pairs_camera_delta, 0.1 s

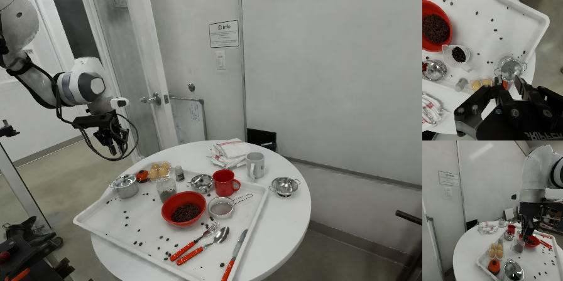R -361 42 843, 12 89 44, -99 5 15, 28. Camera 610, -11 -89 -44

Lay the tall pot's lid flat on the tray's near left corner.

position x=-13 y=+22 z=+34 rotation rx=-1.3 ry=-13.0 rz=-6.2 grip=+1
